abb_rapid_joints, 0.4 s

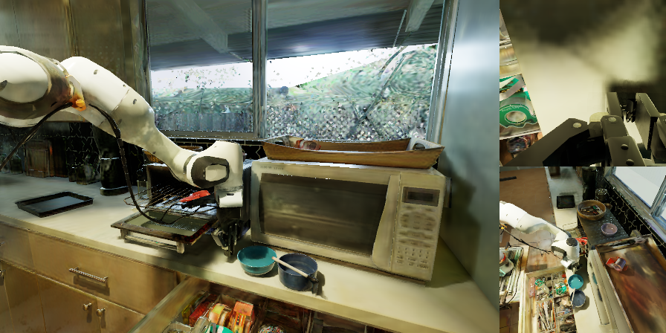R joints -3 27 -16 -102 9 128 74, 624 -188 30, -2 0 -100, 99 -12 -2, 17. Camera 37 -594 433, 86 48 -18, 49 -87 0
MoveAbsJ [-2.7,27.1,-15.7,-101.9,8.6,128.2,74.1], vmax, fine, tool0;
g_MoveTo 17.0;

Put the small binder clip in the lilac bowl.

MoveAbsJ [0.4,12.2,-16.1,-107.5,0.2,127.0,67.2], vmax, fine, tool0;
g_MoveTo 0.0;
